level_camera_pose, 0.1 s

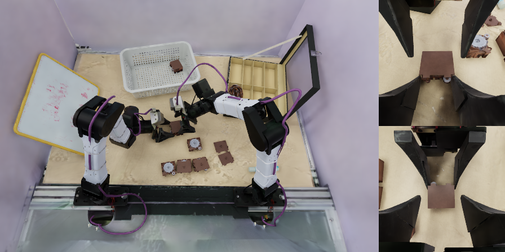R -9 910 486, -81 56 -15, -20 -3 98, 78. L -40 954 480, 96 20 20, 20 0 -98, 57. Camera 975, 4 89 46, 100 -4 0
R498727371419556485480497598078 L490739370596520520520500402057

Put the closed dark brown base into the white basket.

R497722373417555488481492598074 L490739370596520520520500402016
